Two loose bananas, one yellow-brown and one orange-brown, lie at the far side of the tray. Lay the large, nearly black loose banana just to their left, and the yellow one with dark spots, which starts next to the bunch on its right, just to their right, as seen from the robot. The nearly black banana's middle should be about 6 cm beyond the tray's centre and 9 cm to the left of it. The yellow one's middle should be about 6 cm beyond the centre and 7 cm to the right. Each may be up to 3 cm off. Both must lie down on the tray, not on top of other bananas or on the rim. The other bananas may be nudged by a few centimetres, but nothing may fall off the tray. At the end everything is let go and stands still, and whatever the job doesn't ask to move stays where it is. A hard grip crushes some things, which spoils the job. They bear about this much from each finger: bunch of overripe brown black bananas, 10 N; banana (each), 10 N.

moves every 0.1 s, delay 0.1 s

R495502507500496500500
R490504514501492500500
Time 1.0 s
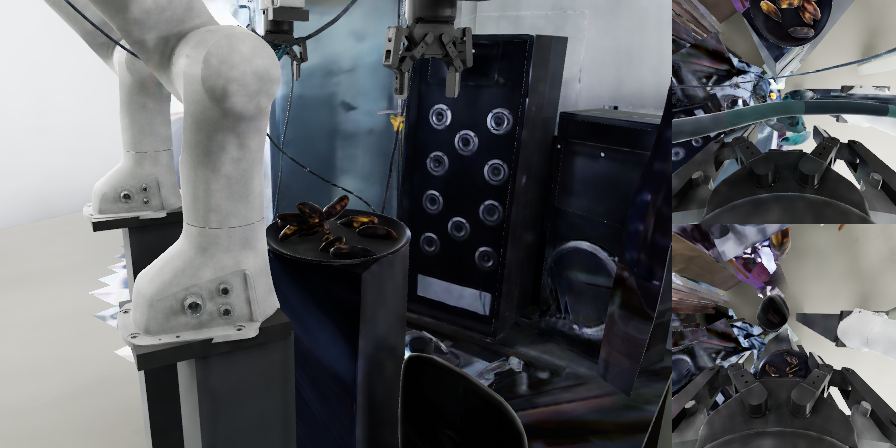C517 R538518476500600499411499455085e432432424 L467519614498600499411498454085e363432562

R482508525502486501500
R476513534503481501500
R477514532503482501500
R475518533503481501500
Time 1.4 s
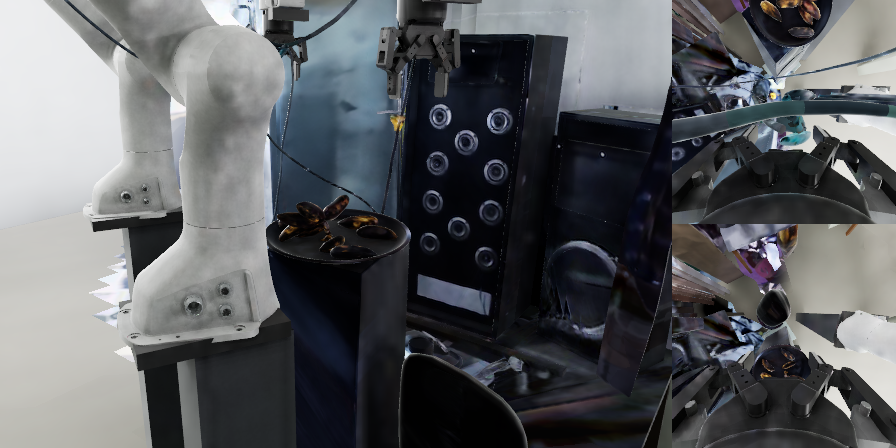C517 R534519483500600499417499445085e433432422 L467519614498600499411498454085e363432562

R474520534504479502500
R477518530504482502500
R476520532504481502460
R476522535504480502460
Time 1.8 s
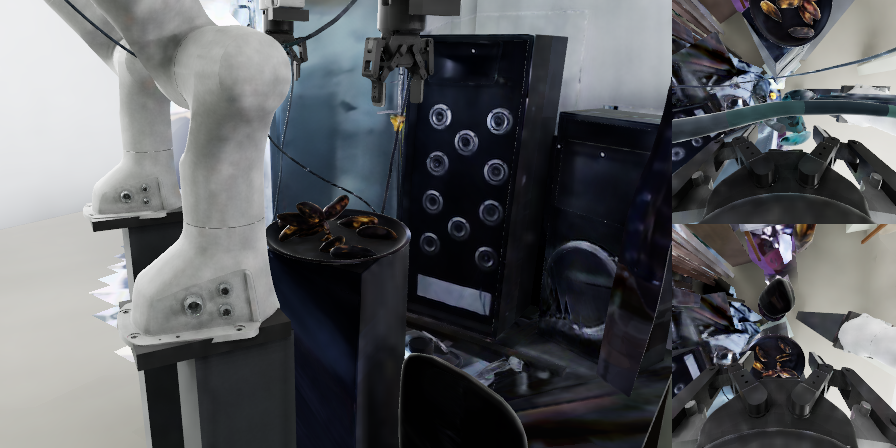C517 R527522492499600501428500430085e435432419 L467519614498600499411498454085e363432562

R479521531503482502460
R478524533503481503471
R477526535503479503487
R480524531503482503500
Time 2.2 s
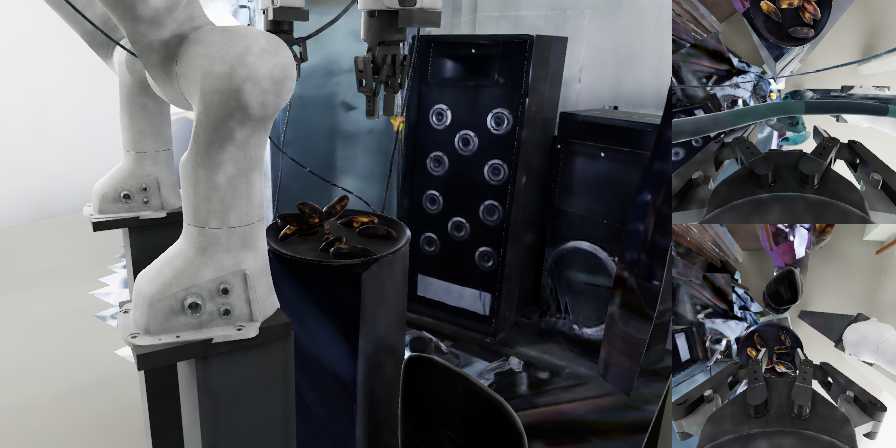C517 R521526500498600504442502418043e439431418 L467519614498600499411498454085e363432562

R478526532502481503500
R477527534503480503500
R480524530503482503500
R478526532503481503500
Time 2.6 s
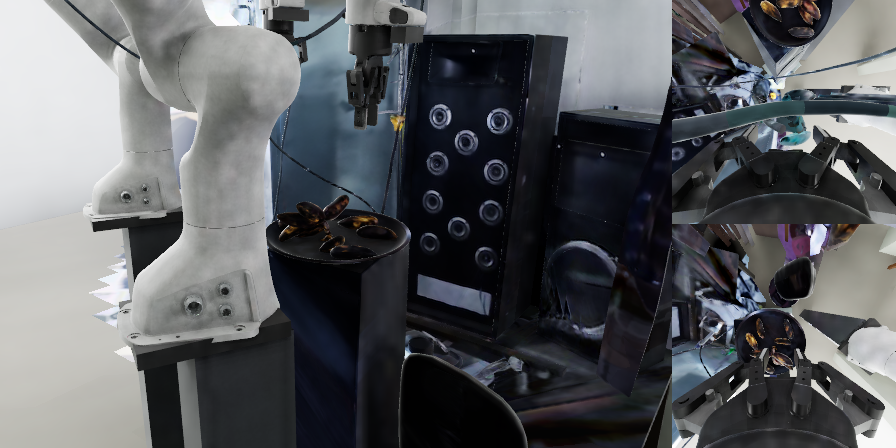C517 R515532510496600505458503409041e444429420 L467519614498600499411498454085e363432562

R477528533502479503500
R480526529502482503500
R478528531502481503500
R478529534502480503500
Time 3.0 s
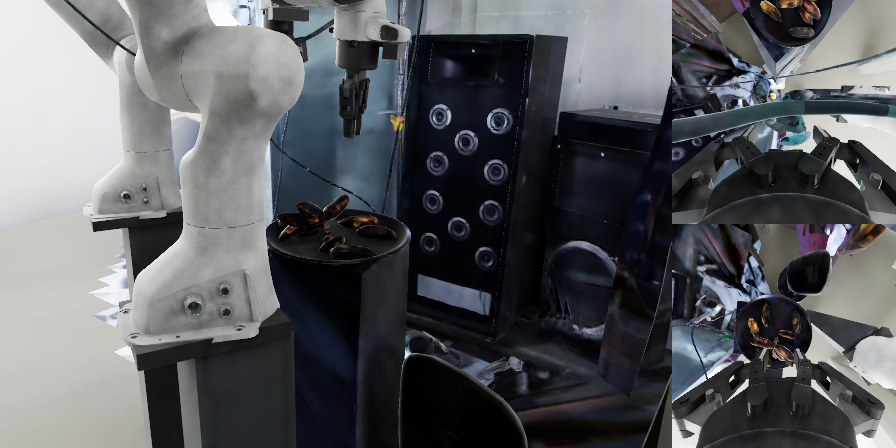C517 R509538518494600506476505403041e451427424 L467519614498600499411498454085e363432562

R481525530502482503500
R480527533502481503500
R479529535503480503500
R482526532502482503500
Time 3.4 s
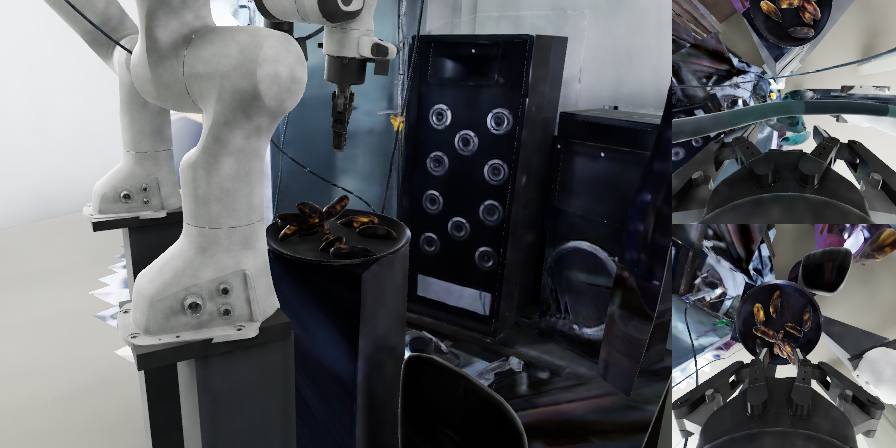C517 R504544525492599507494507400041e456425431 L467519614498600499411498454085e363432562

R481529533502481503500
R480531534502480503500
R482528530502482503500
R481532530502482503500
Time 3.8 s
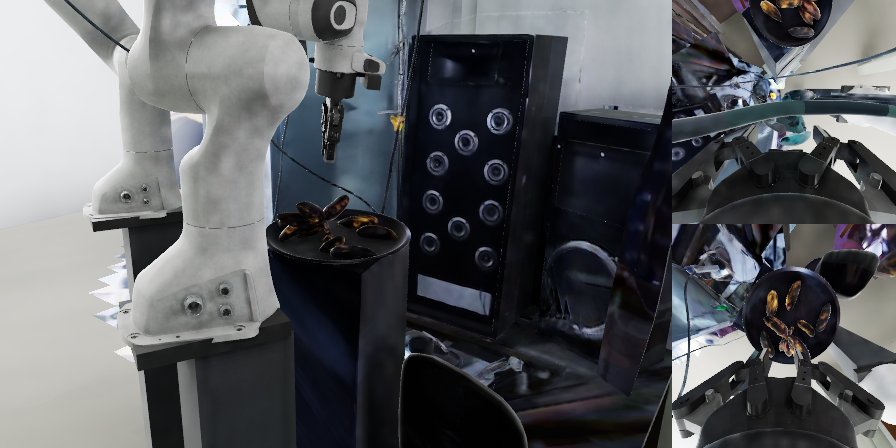C517 R498551533489599507513509401041e462424440 L467519614498600499411498454085e363432562

R482533529502482503500
R483532528502482503500
R486531524502484503500
R488528521502487503500
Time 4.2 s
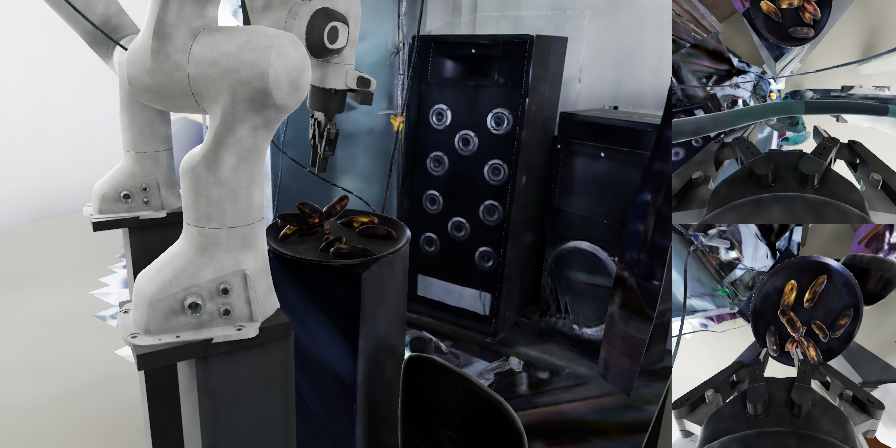C517 R493558540487599507530511405041e466424450 L467519614498600499411498454085e363432562

R491524517501490502500
R492520514501492502500
R493517512501493502500
R494514510502494502500
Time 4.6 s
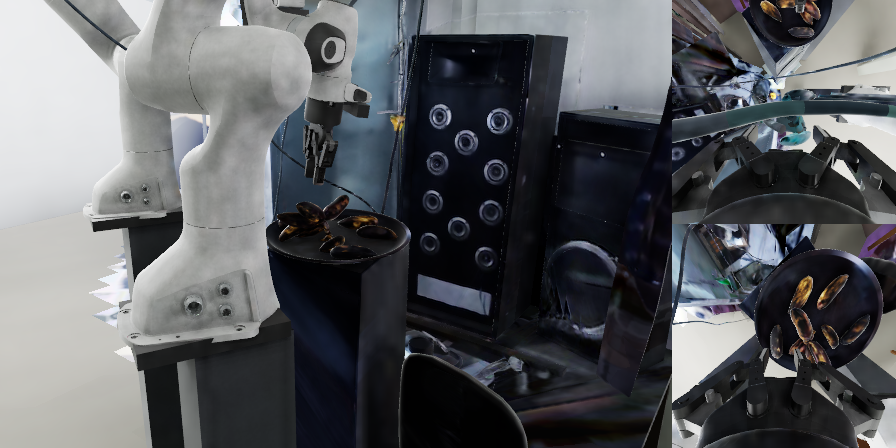C517 R491564543485599506539511409041e469426457 L467519614498600499411498454085e363432562

R495513509502496501500
R495514508501497501500
R494515507
R494514507
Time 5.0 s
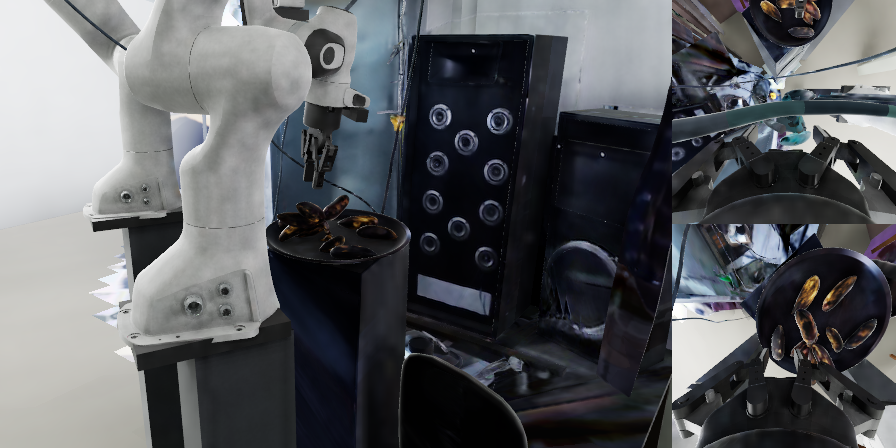C517 R491566545484599506542512410041e470426460 L467519614498600499411498454085e363432562

R495512506
R496509506
R497507506
R497506506
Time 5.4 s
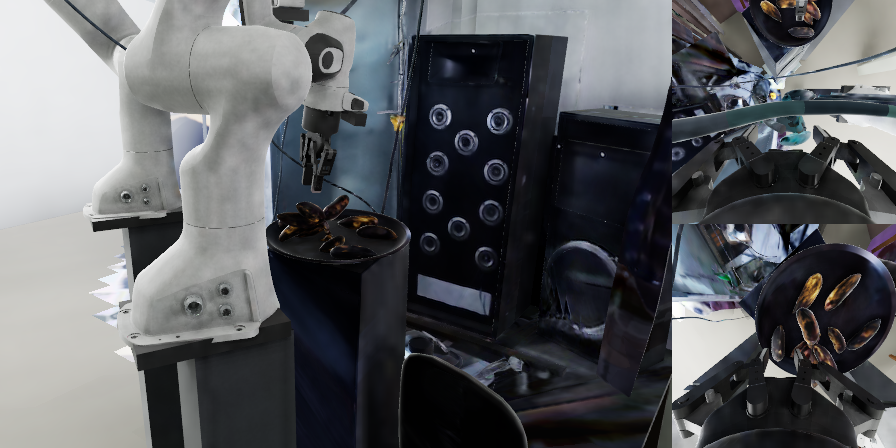C517 R490568545484599505542512410041e471427462 L467519614498600499411498454085e363432562

R497506505
R497506504
R498505503
R499503502
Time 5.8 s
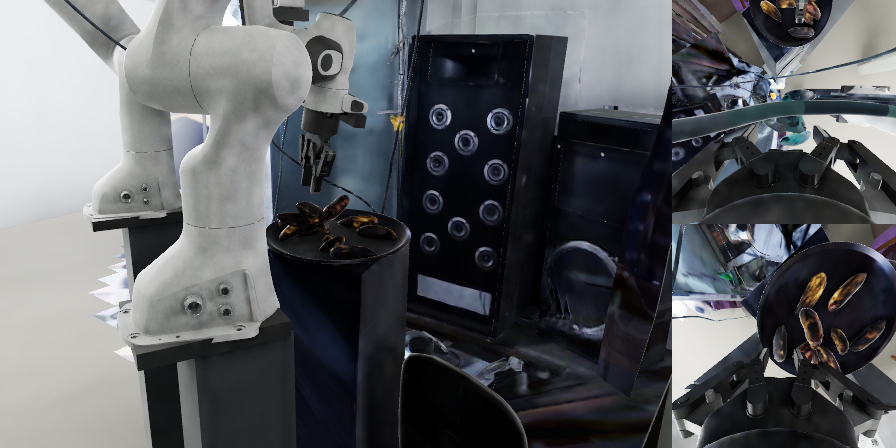C517 R489569546484598506543513410041e471427463 L467519614498600499411498454085e363432562

hold
hold
R500498499
R500498499
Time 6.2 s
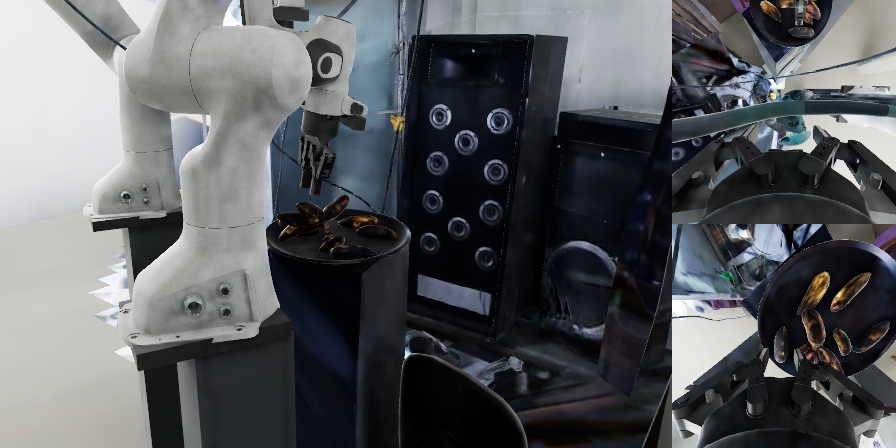C517 R489570547483598506543513411041e472428464 L467519614498600499411498454085e363432562

R500498499
R500498499
R500498499
R500498499
R500498499
R500498499
R500498499
R500498499
R500498499
R500498499
R500498499
R500498499
R500499498
R500499498
R500500498
R500500498
R500500497
R498506498
R497512499
R493524501499501501500
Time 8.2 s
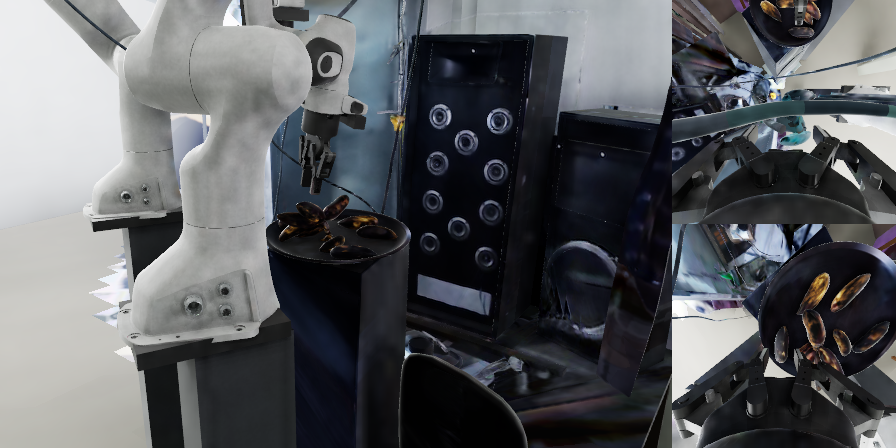C517 R489570547483598506543513411041e472428464 L467519614498600499411498454085e363432562

R491536504
R491542506
R492545507499500501500
R494540507
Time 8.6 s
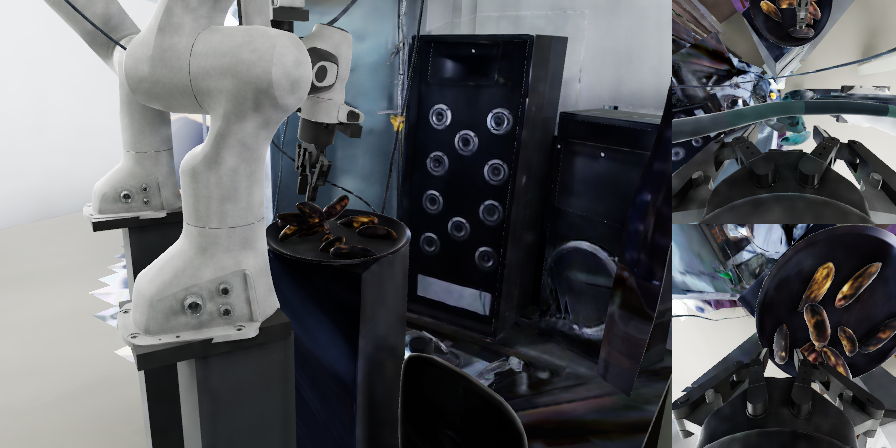C517 R487575546483598507542513410041e473429468 L467519614498600499411498454085e363432562

R496533508
R498526510
R499523511
R499521512
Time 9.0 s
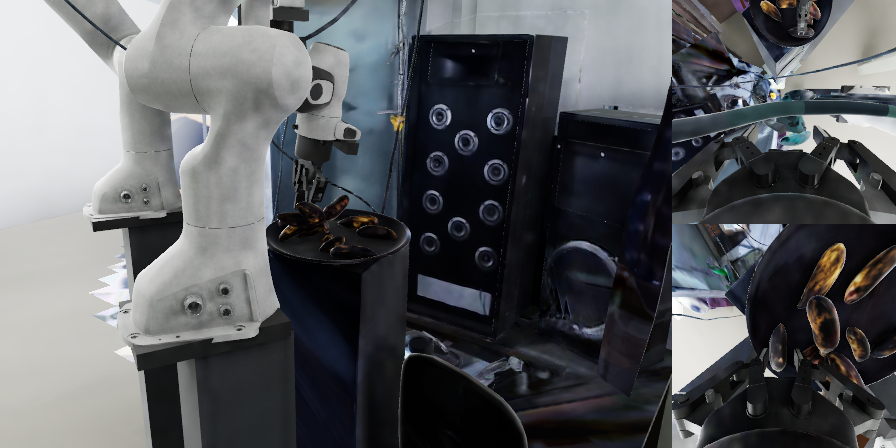C517 R485582545482598505542513410041e475432474 L467519614498600499411498454085e363432562

R499522511
R500519510
R500516510
R501514510
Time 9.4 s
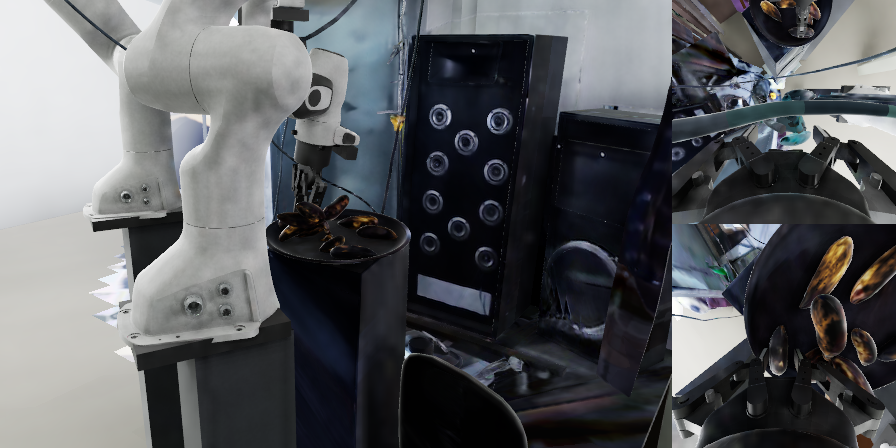C517 R485585546482598506542513410041e476433476 L467519614498600499411498454085e363432562

R501512510
R501511509500500501485
R501511509500500501485
R501511508500500501486
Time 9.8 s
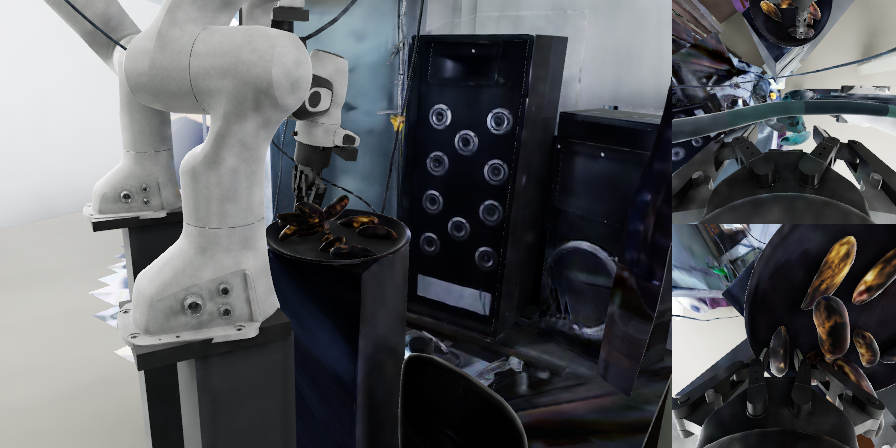C517 R485586546482598506542513410034e476433477 L467519614498600499411498454085e363432562

R501509506
R501507504
R500504502
R501502501
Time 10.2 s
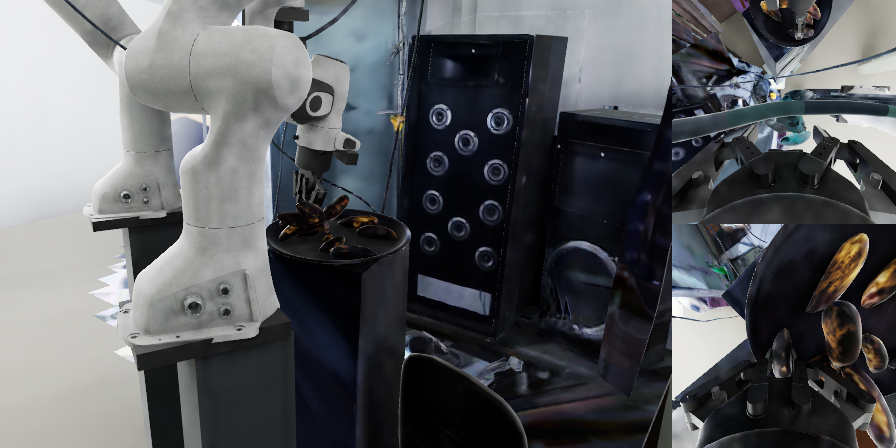C517 R485588548481598505542513410027e477435480 L467519614498600499411498454085e363432562

hold
hold
hold
hold
R501496500
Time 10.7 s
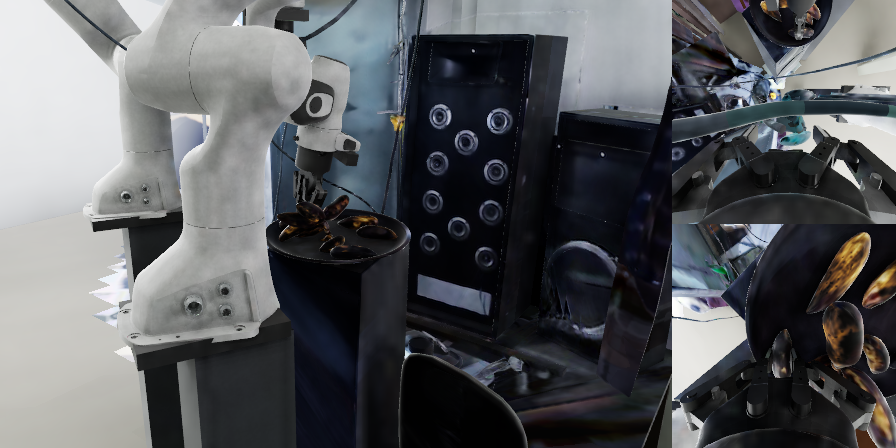C517 R485588548481598506542513410027e478435480 L467519614498600499411498454085e363432562

R502491499
R503483498
R504475497
R504473496
R503471493
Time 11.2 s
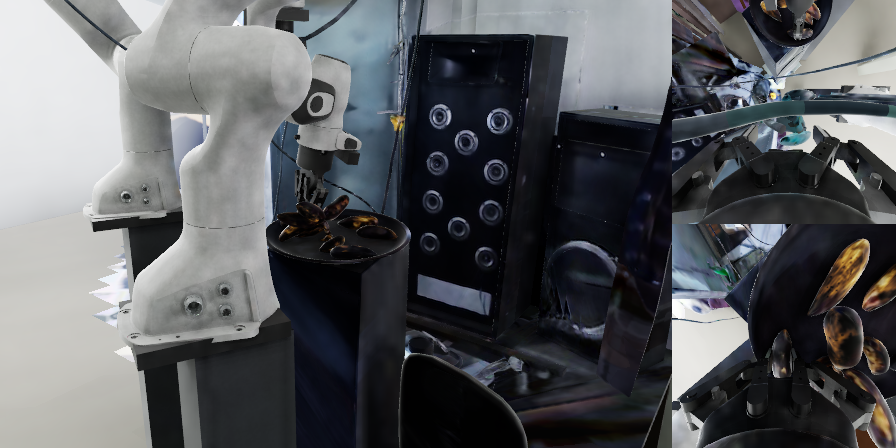C517 R486587549482598506541514410027e478435480 L467519614498600499411498454085e363432562

R502474491
R501478489
R500482488
R500484488
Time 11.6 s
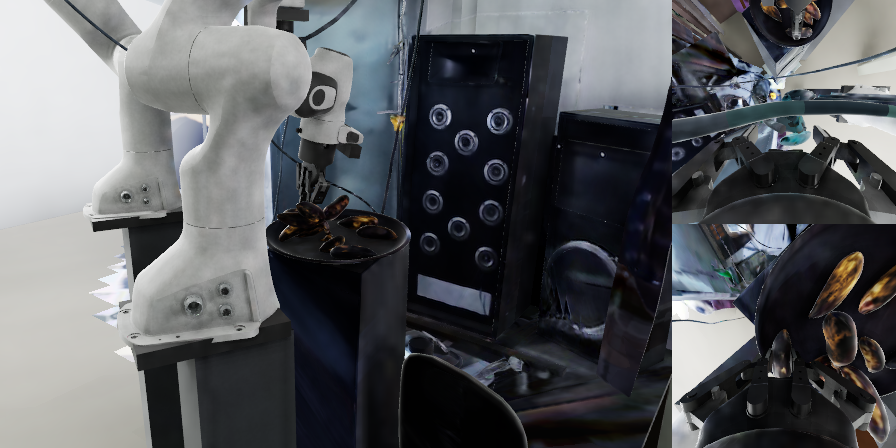C517 R486584550481598508541515410027e477434478 L467519614498600499411498454085e363432562

R500485487
R501485489
R501486492
R500489495
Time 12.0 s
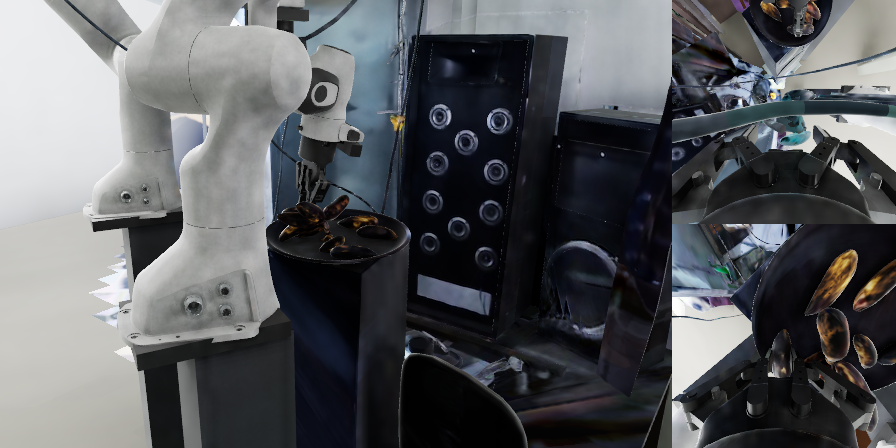C517 R486582548480598505542513410027e476433476 L467519614498600499411498454085e363432562

R499493498
R499497500
R499501502
R498503503
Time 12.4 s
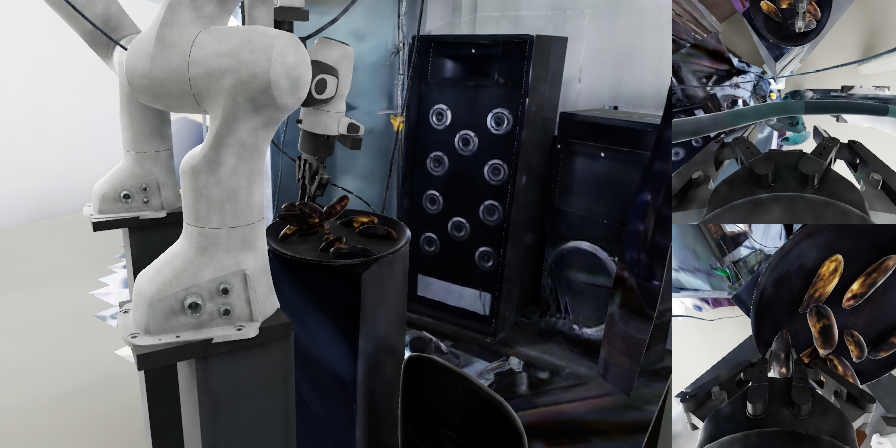C517 R487579546481598506542513410027e475431472 L467519614498600499411498454085e363432562

R498504503
R499504503
R500504503
R501504503
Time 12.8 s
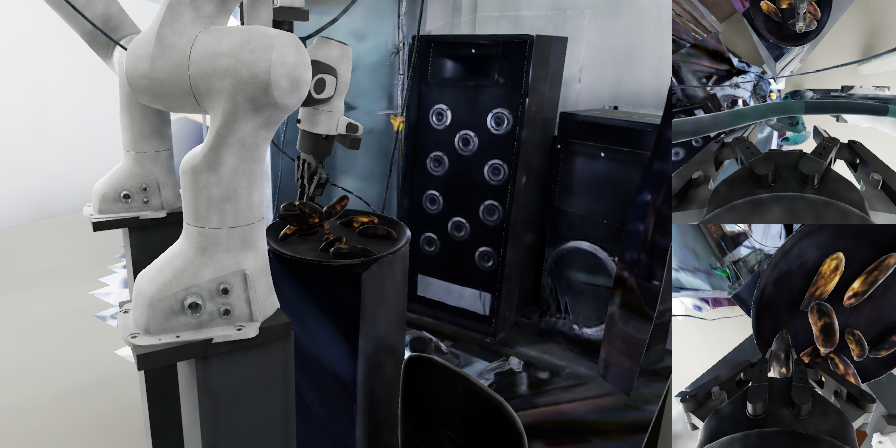C517 R486579547481598506542513410027e475431472 L467519614498600499411498454085e363432562

R501504503
R501504503
R501504503
R501503503
R502502504
R502501504
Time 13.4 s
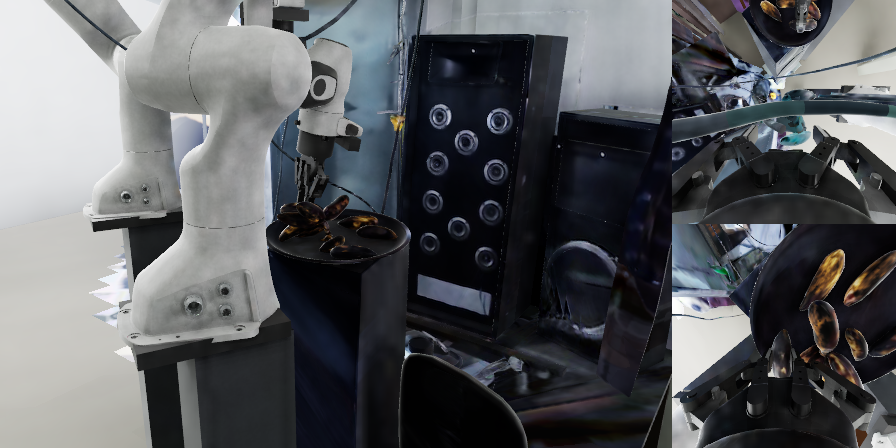C517 R486580546481598505542513410027e475431473 L467519614498600499411498454085e363432562

R501500504
R501500502
hold
hold
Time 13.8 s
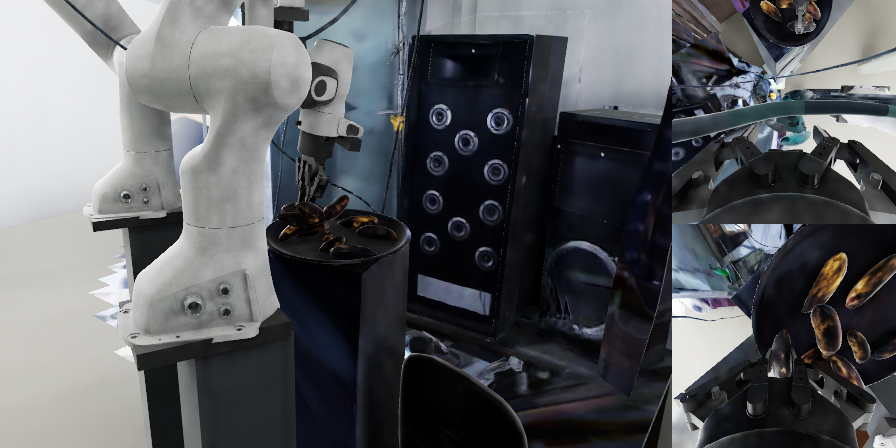C517 R486580547481598506541513410027e475431473 L467519614498600499411498454085e363432562

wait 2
R504496503
R508492507501501500500
R519486514501503501500
R529481519502505502500
R525484514501504502500
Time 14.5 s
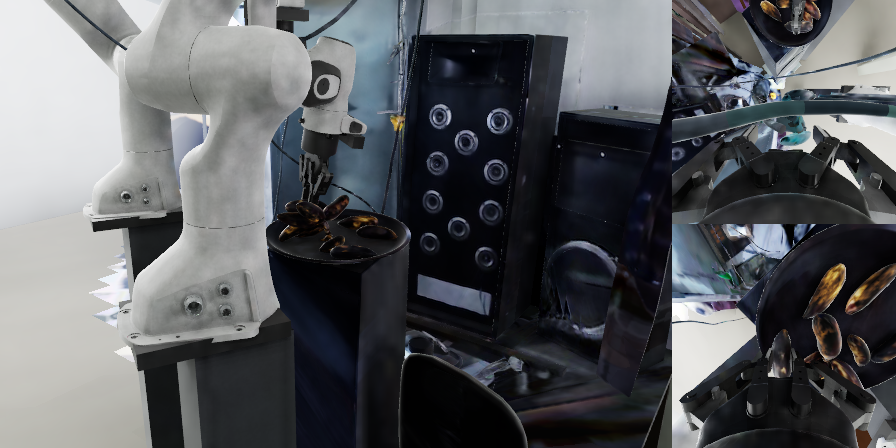C517 R489579550482598508540514409027e476432473 L467519614498600499411498454085e363432562

R530486514500505503500
R533488513500505503500
R527492509500503503500
R532500509500504503500
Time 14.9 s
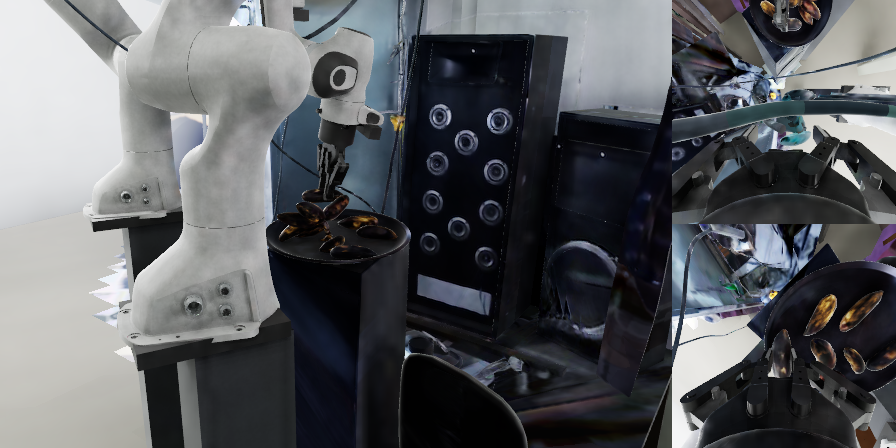C517 R498574555482598511534517408027e478432473 L467519614498600499411498454085e363432562

R533506507500503503500
R529509505500502503500
R522515502500501503500
R514518500501500503500
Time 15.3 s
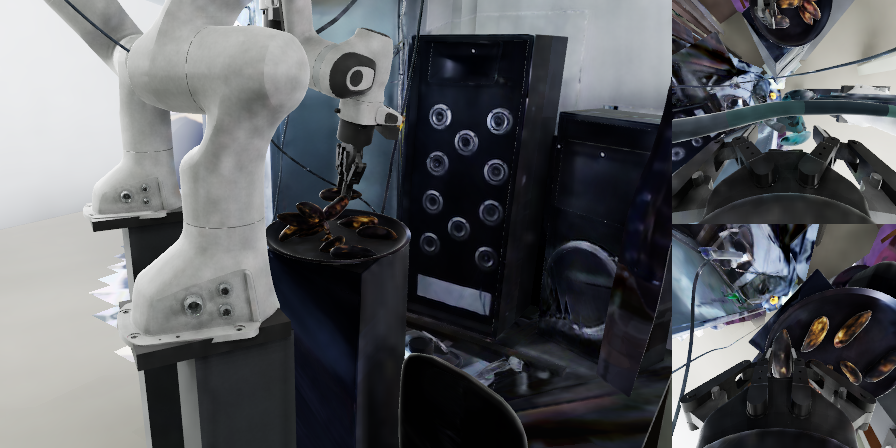C517 R508575557482598513529518406027e481434475 L467519614498600499411498454085e363432562

R508518499501499503500
R506515500502499503500
R503512500502499503500
R501509501503499502500
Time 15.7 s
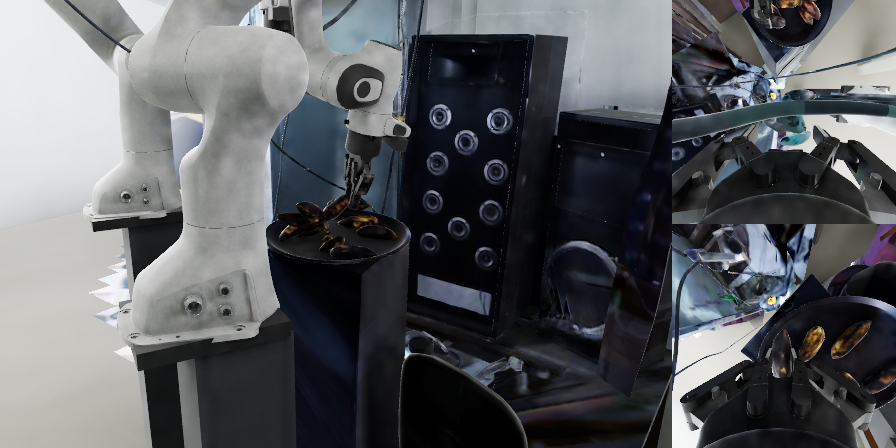C517 R511581556481598512528517406027e485436479 L467519614498600499411498454085e363432562

R499508501503499502500
R498506502503499502500
R497506501502500502500
R497506500502500502500
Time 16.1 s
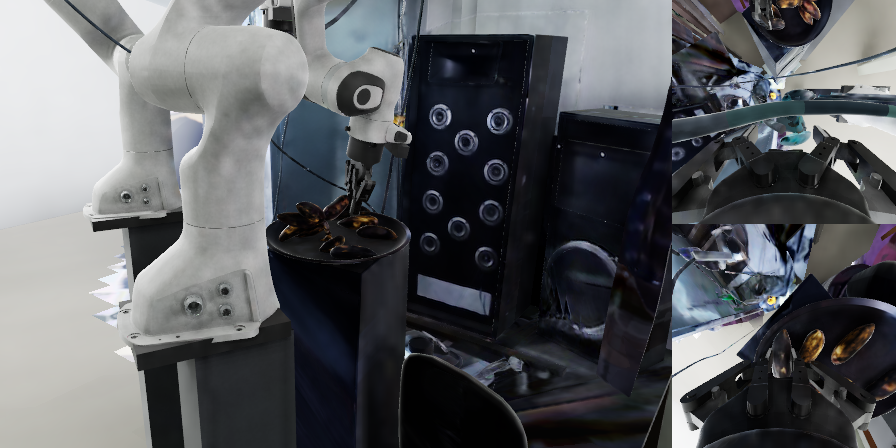C517 R512584556481598512528517406027e486438481 L467519614498600499411498454085e363432562

R497505500502500502500
R497502500503499502511
R498500501503499502511
R498498501503499502511
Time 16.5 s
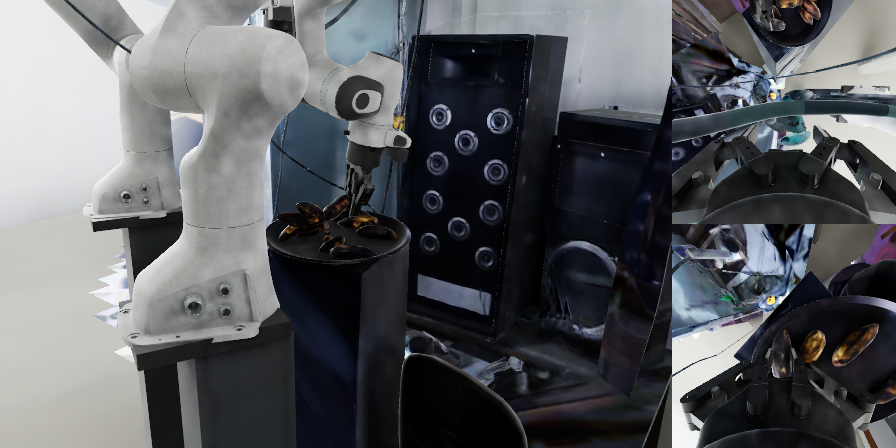C517 R511586555481598512528517405032e487439482 L467519614498600499411498454085e363432562

R498498501502499502500
R498498500502499502500
R499498500
hold
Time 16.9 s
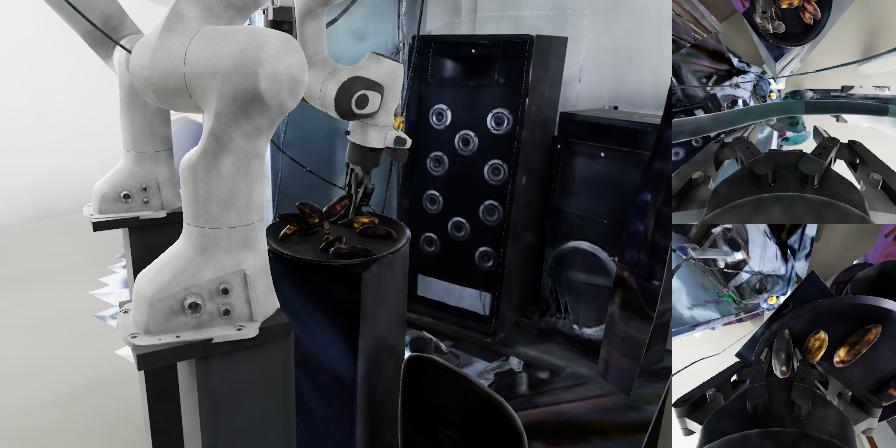C517 R511586556480597513528518406038e487439482 L467519614498600499411498454085e363432562

hold
hold
R498499499
R498499499
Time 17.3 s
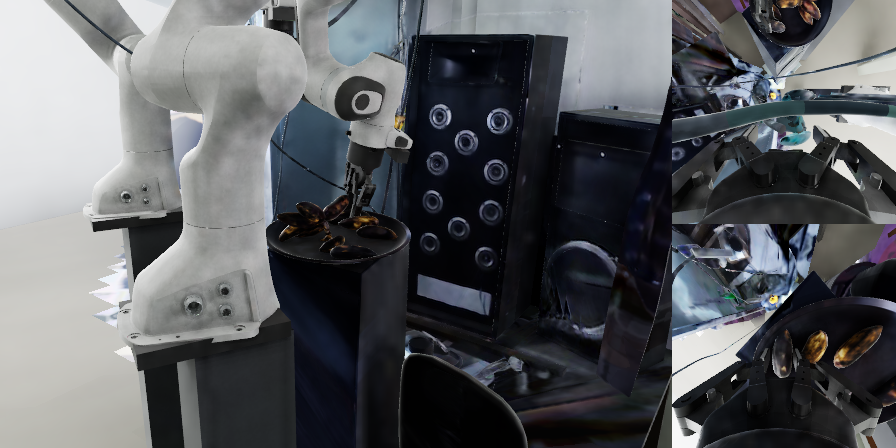C517 R511586556480597513529519406038e487438481 L467519614498600499411498454085e363432562

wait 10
R501494499
R503490499
R507479497
R511470496
R515458489501499499500
R517449483501498499500
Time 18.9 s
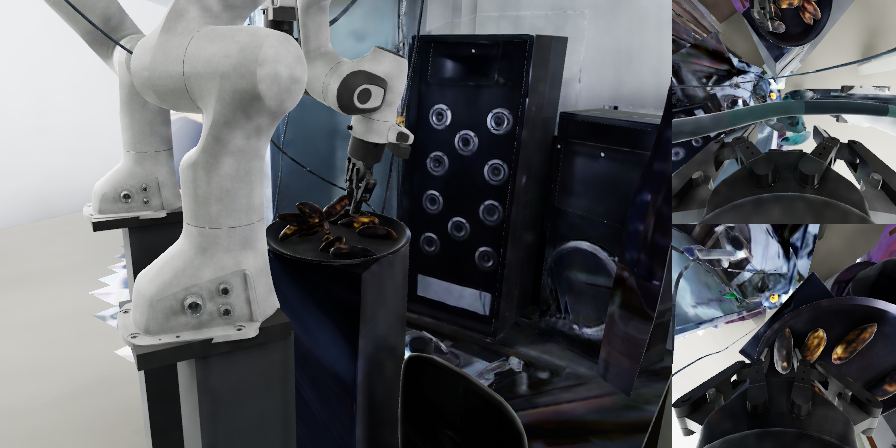C517 R512582556478597514528520406038e486437478 L467519614498600499411498454085e363432562

R514449470503490498500
R511452459505482496500
R504465449506478495500
R498477444507477495500
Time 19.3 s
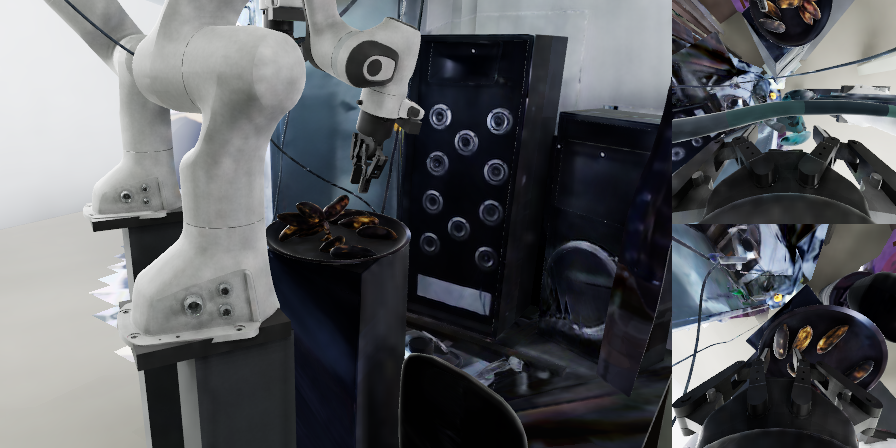C517 R515568550477596516538524411038e481431468 L467519614498600499411498454085e363432562

R495487454505482497500
R491496455506483497500
R490501457506482497500
R492503464506485497500
